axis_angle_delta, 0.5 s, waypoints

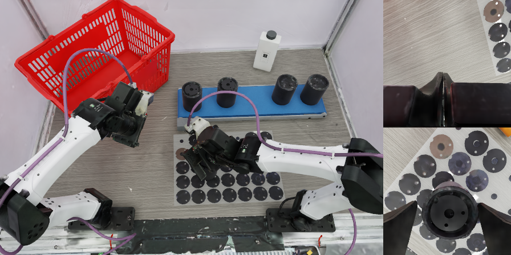R 169 -16 98, 46 46 -76, 71 -71 0, 87. L 196 196 169, 38 -14 -91, -35 -94 0, 0. Camera -201 4 945, 50 3 -87, 1 -100 -2

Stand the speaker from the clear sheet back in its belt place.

right position: -0.3 -0.7 -1.9; rotation: -0.91 0.43 0.00 2.1; gripper: 8.7
